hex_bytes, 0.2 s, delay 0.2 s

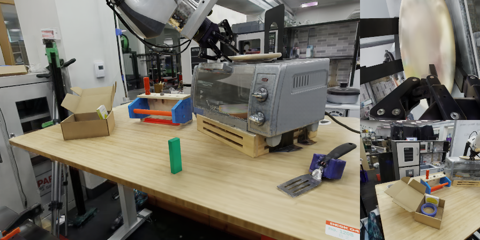R 163 20 746, 76 64 12, -63 77 -10, 27. Camera 296, -2 29 96, 100 7 0

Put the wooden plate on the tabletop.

7FE801807800800800ABF
